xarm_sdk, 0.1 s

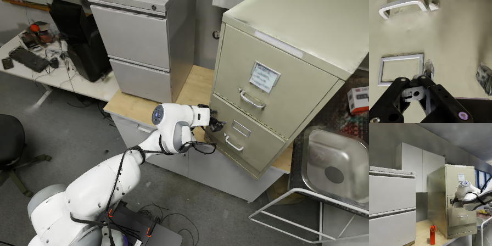R 653 -274 348, 65 -49 -58, 61 79 1, 55. Camera 97 -355 1103, 51 24 -83, 42 -91 0
arm.set_servo_cartesian([652.6, -274.0, 347.5, 179.4, 54.2, 142.1])
arm.set_gripper_position(595)

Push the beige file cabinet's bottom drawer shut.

arm.set_servo_cartesian([652.8, -274.8, 348.5, 179.4, 54.3, 142.0])
arm.set_gripper_position(593)
